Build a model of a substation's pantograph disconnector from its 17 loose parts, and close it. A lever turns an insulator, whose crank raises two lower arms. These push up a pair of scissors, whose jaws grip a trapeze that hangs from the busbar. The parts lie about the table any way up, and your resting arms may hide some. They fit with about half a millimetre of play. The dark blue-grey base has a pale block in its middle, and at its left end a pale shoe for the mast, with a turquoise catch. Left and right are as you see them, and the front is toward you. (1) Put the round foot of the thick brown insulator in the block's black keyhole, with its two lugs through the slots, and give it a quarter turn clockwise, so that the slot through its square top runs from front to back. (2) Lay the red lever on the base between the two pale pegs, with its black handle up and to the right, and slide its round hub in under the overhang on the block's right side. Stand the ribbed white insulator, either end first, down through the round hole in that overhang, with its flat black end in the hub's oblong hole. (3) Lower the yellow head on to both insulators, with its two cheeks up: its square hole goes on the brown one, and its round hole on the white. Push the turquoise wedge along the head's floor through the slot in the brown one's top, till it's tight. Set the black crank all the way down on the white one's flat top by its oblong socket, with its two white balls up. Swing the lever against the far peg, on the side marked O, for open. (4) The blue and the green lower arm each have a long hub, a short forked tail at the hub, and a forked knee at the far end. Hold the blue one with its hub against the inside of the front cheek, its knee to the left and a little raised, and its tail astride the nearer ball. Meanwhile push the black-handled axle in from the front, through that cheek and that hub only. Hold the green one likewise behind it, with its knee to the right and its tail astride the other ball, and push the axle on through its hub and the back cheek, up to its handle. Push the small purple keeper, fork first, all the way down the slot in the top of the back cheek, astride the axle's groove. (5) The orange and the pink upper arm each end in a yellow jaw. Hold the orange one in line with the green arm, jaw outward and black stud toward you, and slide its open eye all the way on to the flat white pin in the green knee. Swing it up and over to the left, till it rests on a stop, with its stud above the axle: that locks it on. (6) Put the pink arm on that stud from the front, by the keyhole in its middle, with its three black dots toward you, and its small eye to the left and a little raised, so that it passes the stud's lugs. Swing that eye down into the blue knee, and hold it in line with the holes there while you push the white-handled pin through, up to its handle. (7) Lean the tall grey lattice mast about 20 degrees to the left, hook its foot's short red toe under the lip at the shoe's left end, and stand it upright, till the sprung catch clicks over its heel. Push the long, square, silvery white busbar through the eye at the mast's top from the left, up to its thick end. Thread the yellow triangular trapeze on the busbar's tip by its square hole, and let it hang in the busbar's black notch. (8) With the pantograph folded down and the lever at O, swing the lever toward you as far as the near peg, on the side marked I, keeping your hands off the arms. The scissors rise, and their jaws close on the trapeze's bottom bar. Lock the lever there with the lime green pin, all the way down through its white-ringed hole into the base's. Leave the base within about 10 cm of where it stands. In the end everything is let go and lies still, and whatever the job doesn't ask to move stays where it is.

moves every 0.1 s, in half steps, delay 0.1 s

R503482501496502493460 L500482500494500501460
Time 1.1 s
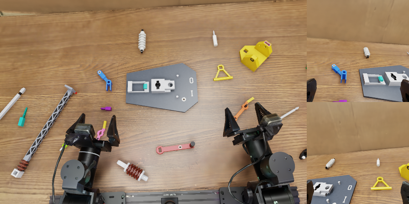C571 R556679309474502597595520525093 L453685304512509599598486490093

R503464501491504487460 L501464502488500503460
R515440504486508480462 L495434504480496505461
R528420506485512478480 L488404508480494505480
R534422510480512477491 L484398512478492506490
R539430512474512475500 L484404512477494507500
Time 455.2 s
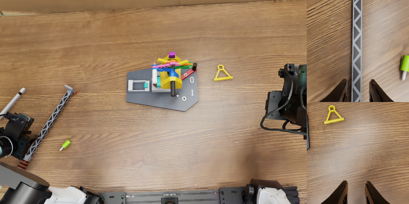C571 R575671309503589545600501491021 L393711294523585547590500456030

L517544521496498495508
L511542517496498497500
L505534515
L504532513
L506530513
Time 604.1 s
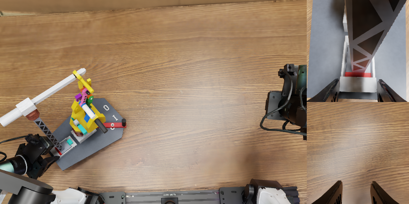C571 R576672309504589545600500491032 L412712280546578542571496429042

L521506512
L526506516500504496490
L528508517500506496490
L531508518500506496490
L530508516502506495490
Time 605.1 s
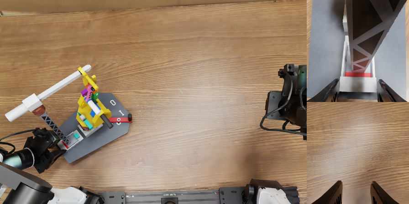C571 R576672309504589545600500491032 L416715286550576542568496427042

L537504515500510496490
L538504515498510496490
L539504516498512496490
L539504516498512496490
L538504515498512496490
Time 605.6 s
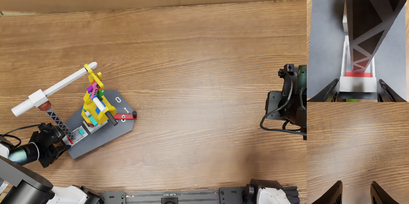C571 R576672309504589545600500491032 L419716290553575541565495424042

L540504514498512496490
L540504514499510498490
L540504514499510498490
L537502513499512498490
L536502514499512498490
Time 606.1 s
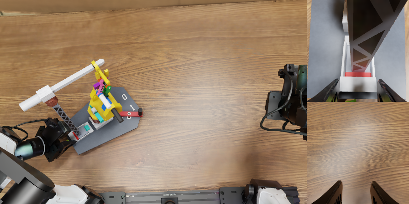C571 R576672309504589545600500491032 L424717294556574539562495421042

L535500516500512500490
L539494525504510494468
L539496525505508491468
L500500500500500500491
L500500500
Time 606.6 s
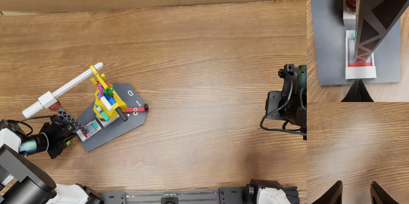C571 R576672309504589545600500491032 L425718296555576535559495419000

hold
hold
hold
hold
hold
hold
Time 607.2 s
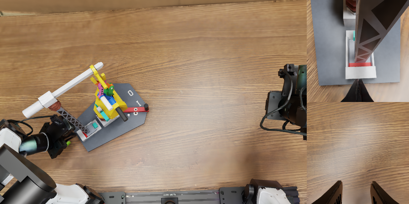C571 R576672309504589545600500491032 L425718296555576535559495419000

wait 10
L485496496504502503540
L473494495504502505540
L471492496507502505540
L479496497509502500527
L493500495513502494518
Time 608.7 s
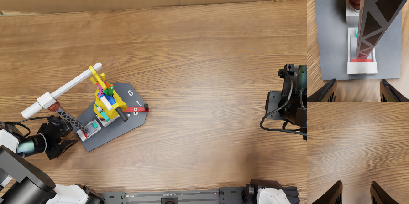C571 R576672309504589545600500491032 L423717295554576537560496420061

L502506495514500488505
L509510496518500487500
L515514495517500485500
L513510496514500488500
L511512499513500491500
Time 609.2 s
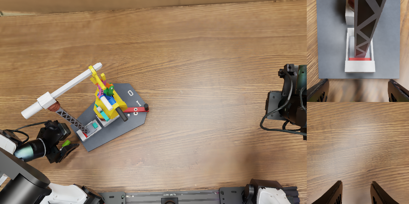C571 R576672309504589545600500491032 L424719294558569543562497421066

L509514500513500491500
L510516497513500489500
L509512496510500493500
L505506497507502496500
L504504498505502497500
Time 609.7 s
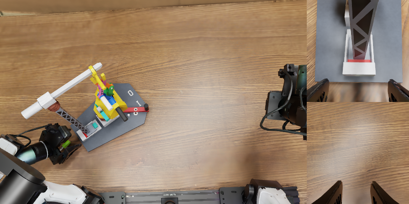C571 R576672309504589545600500491032 L425720294560565547563499422066

L504502498
L504504498
L504504498
L504504498
hold
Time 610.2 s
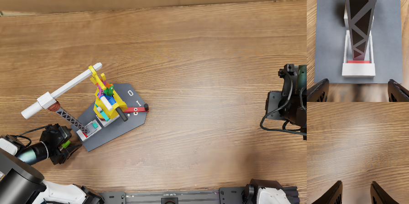C571 R576672309504589545600500491032 L425721294561564547562499422066

hold
hold
hold
hold
L508502503500500496500
L515504508501500493500
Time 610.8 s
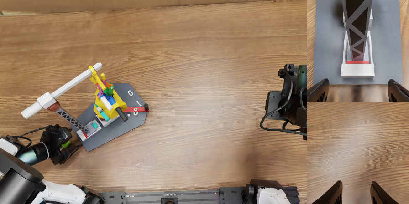C571 R576672309504589545600500491032 L425721294561563548562500421066

L517504507503500492500
L515504508503500492500
L516506510503500492500
L514506511502502495500
L513508509502500495500
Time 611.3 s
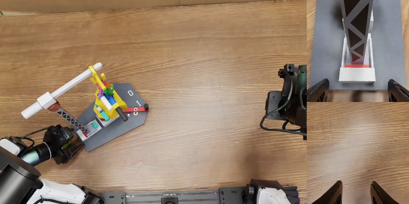C571 R576672309504589545600500491032 L427723295563560550562500422066

L510510511503500496500
L509508509
L510504506
L508500503
L508500503
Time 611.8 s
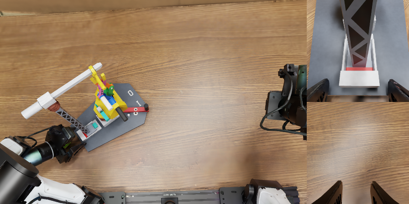C571 R576672309504589545600500491032 L428724296563558551562501422066

L505500502
L505500502
L504500503
hold
hold
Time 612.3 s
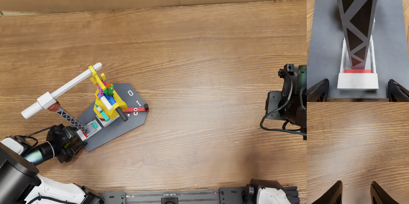C571 R576672309504589545600500491032 L428724296564558551562500422066

hold
hold
L498498501502500499460
L498498501502500499460
L498498501501500502460
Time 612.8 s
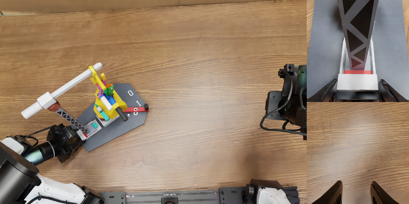C571 R576672309504589545600500491032 L428724296564558550562499422042

L498498501502500499460
L498498501502500499460
L498498501503500501460
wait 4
L499496512
L497494521503504501490
L496492529504506503490
L496490538504506503490
L501490542504508503490
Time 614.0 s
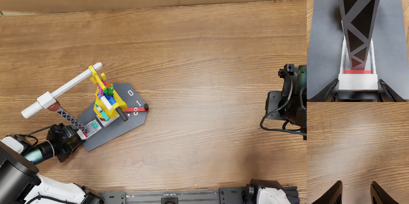C571 R576672309504589545600500491032 L428724297565559549561499421043

L509488545504508500490
L515488548505510497490
L518488551507510496490
L525488555508510494490
L530486557508512494490
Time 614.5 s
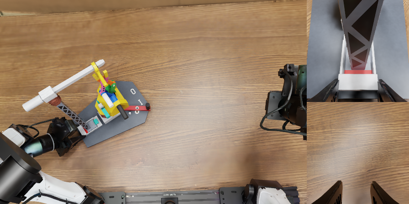C571 R576672309504589545600500491032 L429724301566561544557499418043

L534486559508512494490
L536486560510512493490
L538486559509512491490
L500500500500500500490
L500500500500500500490
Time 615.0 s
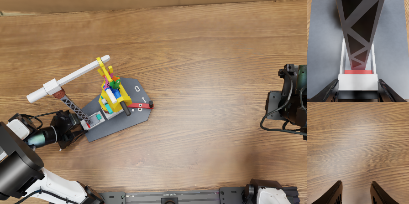C571 R576672309504589545600500491032 L430724306567562541553499415043

L497500495
L496500493
L496500493
L497500495
L496500493
L496500493
L497500495
L497500495
L497500495
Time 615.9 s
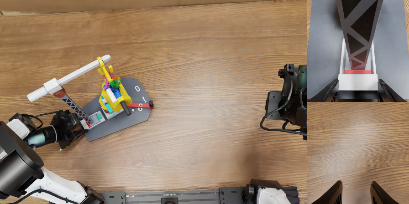C571 R576672309504589545600500491032 L430724306567562541552499415042

L500498500503502501490
L504496505504504498490
L507494510504506498490
L509494513505506497490
L511492517503508496490
L512492521503508496490
L515492526504508498490
L519492529504510498490
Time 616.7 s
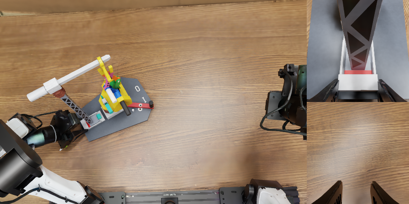C571 R576672309504589545600500491032 L430724306568560541552499414043

L523492533504510498490
L525492537504512498490
L528492540504512498490
L531492540505512497490
L535492541505510496490
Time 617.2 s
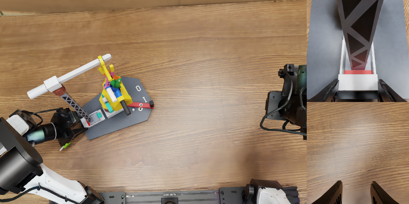C571 R576672309504589545600500491032 L430724308569562538549499413043

L539492539505510493490
L542492540505512493490
L543492541505512493490
L545492542505512493490
L545492542506512490490
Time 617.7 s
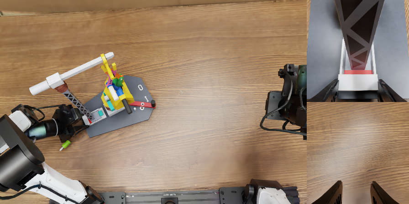C571 R576672309504589545600500491032 L431724310569563535546500411043

L547492542506512490490
L547492542506512490490
L550492542506512490490
L552492542505512488490
L553492541505512488490
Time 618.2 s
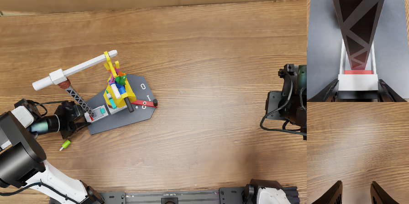C571 R576672309504589545600500491032 L433725313569564534544500410043

L500500500500500500490
L500500500500500500490
hold
L504500503
L504500503
L504500503
L504500503
L504500503
L504500503
L504500503
R479484497503494501515
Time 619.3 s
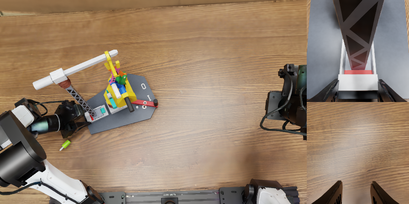C571 R576672309504589545600500491032 L433725313570564533543500410042

R457470494507488501515
R437484495507482501507
R428504493503484501500
R429526490497486499500
R452532492495494498500
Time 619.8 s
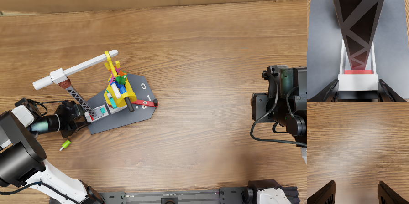C571 R564670308497589546600501505046 L433725313570564533543500410042

R455540495495494498500
R447542501496492497500
R434550501494488496500
R453544501493494495500
R454546502493494495500
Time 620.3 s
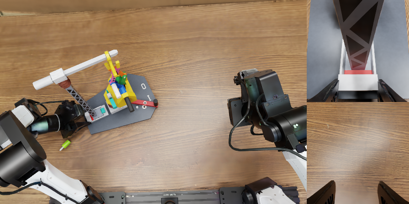C571 R550675308491589545598501518046 L433725313570564533543500410042

R446546504496492495500
R433554504496486495500
R458546501496492495500
R458546501496494495500
R448548503498492496500
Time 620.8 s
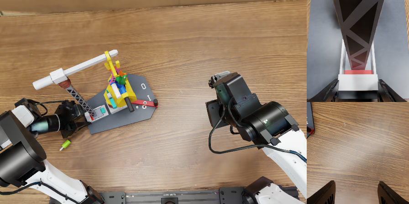C571 R537681309486589543596501529046 L433725313570564533543500410042

R433556504497486495500
R460550500495492494500
R461548501496494493500
R452550506498492496500
R436560507498486496500
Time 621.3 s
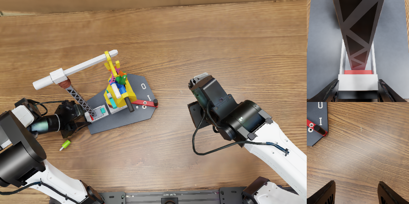C571 R524687311480588543592501539046 L433725313570564533543500410042

R460554500496492493500
R458552501496490493500
R449550505498488496500
R436556509500484496500
R454546502498486496500
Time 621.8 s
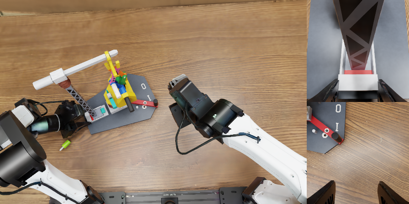C571 R513694313476588542588502547046 L433725313570564533543500410042

R453544508501486497500
R449540514502484499500
R445546511501482497500
R451538509499484498500
R461520506501488502500
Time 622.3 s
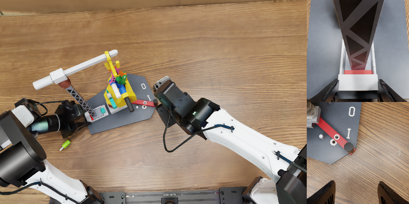C571 R503703316474588541584500554046 L433725313570564533543500410042

R471516510501490502500
R478520511501492502500
R481522511500494500500
R486524512
R488522512
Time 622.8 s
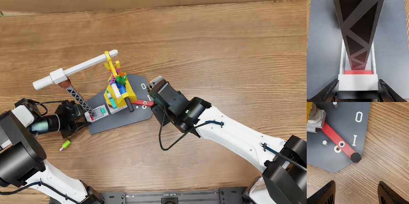C571 R499706319472587541582500557046 L433725313570564533543500410042

R488518512
R488516512
R489516514
R492512511
R494508510
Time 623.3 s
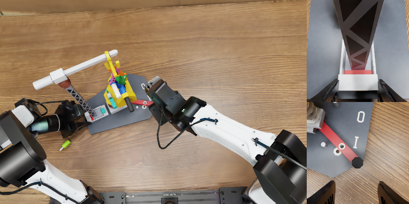C571 R498710320472587540582500558046 L433725313570564533543500410042

R495504509
R495504509
R496506506
R496506506
R498506505
R500502504
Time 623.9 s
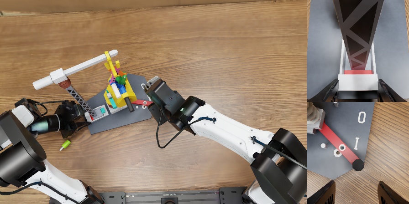C571 R497710320471587540581500558046 L433725313570564533543500410042

hold
hold
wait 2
R499520507500502500500
R497536513502504499500
R502542508498504496500
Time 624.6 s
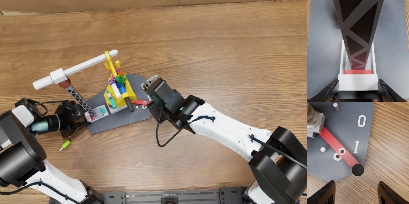C571 R495712323469586542581501558046 L433725313570564533543500410042

R503540505497504495500
R501534506
R497528508499502498500
R496522511
R497516508
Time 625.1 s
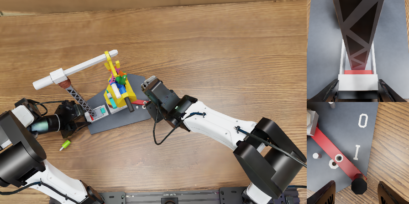C571 R494717324470587541582501558046 L433725313570564533543500410042

R500516504
R501518502
R501520502
R504520500
R507516496
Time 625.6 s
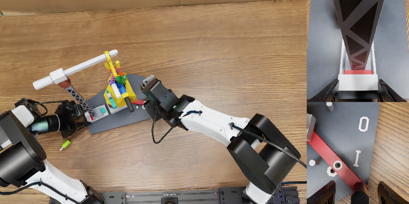C571 R493720326470586541582501558046 L433725313570564533543500410042

R507510496
R507508496
R507508496
R507508496
R507508496
R507508496
R507508496
R507506496
R507506496
R507506496
R505506497
R504502498
hold
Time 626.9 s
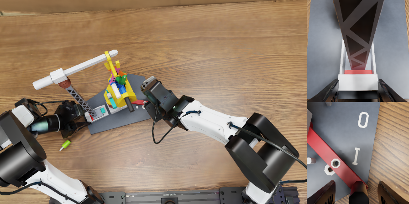C571 R493721325470586541582501558046 L433725313570564533543500410042

hold
R502500499500500500460
R500500500500500500460
R500500500500500500477
R497498499498500501486
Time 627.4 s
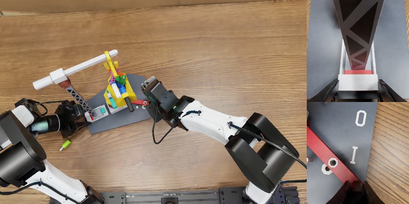C571 R494722326472587541582500557015 L433725313570564533543500410042

R497498499498500501486
R496498500498500501486
R496498500
R496498500
hold
R496498500
R496498500
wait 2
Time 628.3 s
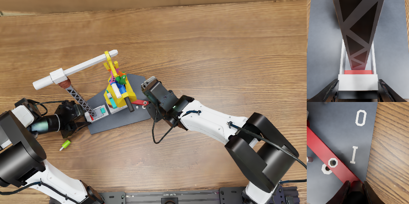C571 R494722325472587541582500557015 L433725313570564533543500410042

hold
R495498504501484502490 L499498498501500497490
R493498508500468500490 L497498499505500496490
R494500519502456499490 L497498499506500495490
R494500523502448499490 L498498501507500492490
R491498527504444498490 L501496502509500491490
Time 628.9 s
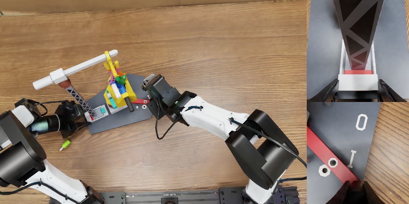C571 R494722329467587536574501567015 L433725313570563534543500410043

R489496532504442500490 L499496503509500491490
R485496534504442500490 L499496503508500489490
R485494537507442501490 L499496503510500488490
R484494535507446501490 L499496503508502489490
R484496535507450501490 L499496503508502489490
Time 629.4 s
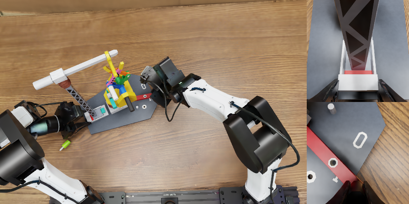C571 R493722336459587525554501584015 L433725313572559536544501410043

R486496531505460502490 L499496503506500490490
R489498528504468503490 L496496502505500491490
R499502516503480501490 L505492506503502492490
R510506506502490499490 L512490512503504492490
R523508502499498498490 L518488518501506493490
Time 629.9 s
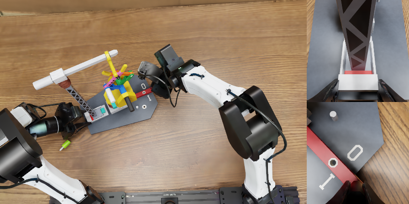C571 R492722341454587517537501593015 L433725313574556537544501410043

R534508501499502498490 L526486525503508492490
R544510503499506498490 L532486533502510490490
R552510506499508498490 L537486540504512489490
R560510504500510496490 L542486544504514489490
R563510505500512496490 L545486547505514488490
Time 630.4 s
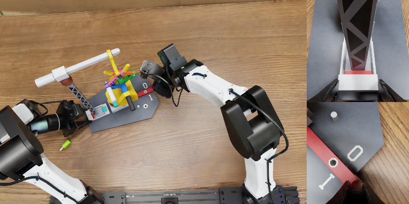C571 R494722342453587517538502592015 L435725316576556534541500409043

R566510503499512494490 L547486546505514488490
R566510503499512494490 L549486545507514488490
R500500500500500500490 L500500500500500500490
R500500500 L500500500500500500490
hold
